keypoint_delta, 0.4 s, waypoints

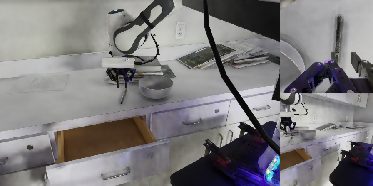R -84 440 945, 3 99 11, -99 2 10, 33. Camera 504, 0 45 89, 100 0 0

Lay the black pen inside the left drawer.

R505544479493501506503499506
